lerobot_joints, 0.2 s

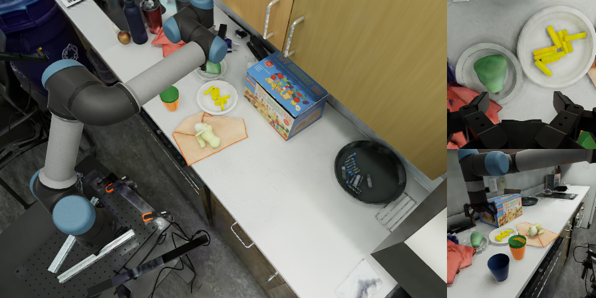R joints -183 -54 60 -96 -90 56, 746 95 135, 0 0 -100, -86 -51 0, 85. Camera 106 -534 1120, 34 29 -89, 64 -76 0
{"j1.pos": -182.9, "j2.pos": -54.1, "j3.pos": 60.2, "j4.pos": -96.2, "j5.pos": -90.2, "j6.pos": 56.4, "grip.pos": 100}

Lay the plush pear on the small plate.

{"done": true}
